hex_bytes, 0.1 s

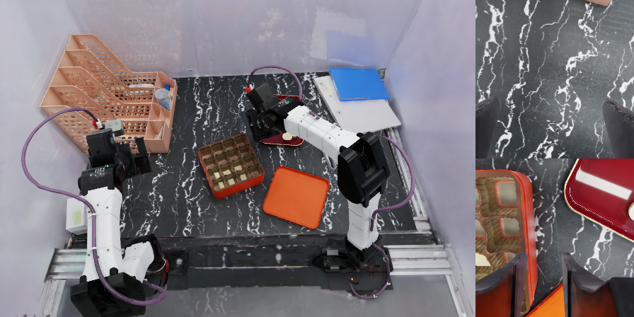R 48 835 576, -21 85 48, 94 3 35, 31. L -347 777 434, -18 71 68, 97 0 25, 92. Camera 954, -3 86 51, 100 3 0

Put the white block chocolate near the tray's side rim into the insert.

8369318717F87DE7D6AC8800800800800800800000
